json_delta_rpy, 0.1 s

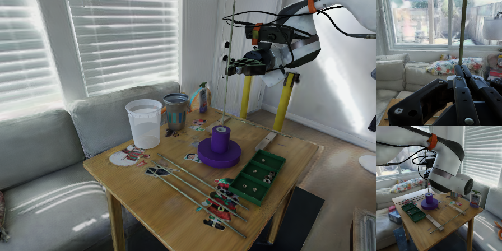R 558 -31 273, 27 96 0, 96 -27 -1, 4. Camera 380 534 424, 41 -77 -48, -88 -48 2

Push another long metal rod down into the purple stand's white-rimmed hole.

{"arm": {"position": {"x": 0.0, "y": 0.3, "z": -4.4}, "grip": 0.00}}
